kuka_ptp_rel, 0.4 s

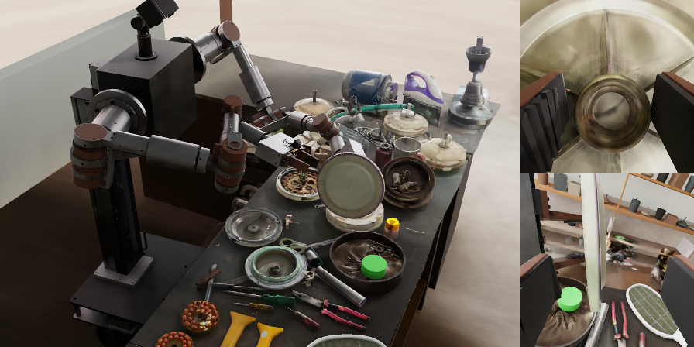R joints -11 93 8 -96 -4 123 71, 521 -101 380, 96 -22 -18, -16 -95 27, 59. L joints -130 -101 118 -70 -66 27 -67, 649 -98 336, 41 -91 2, 42 21 88, 44. Camera 872 -1471 1313, -28 77 -56, 94 34 0

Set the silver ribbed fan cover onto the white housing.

R: PTP_REL {A1 -0.72, A2 1.00, A3 -0.26, A4 3.62, A5 -0.86, A6 -1.31, A7 0.27}
R: GRIP(57.7)
L: GRIP(26.2)
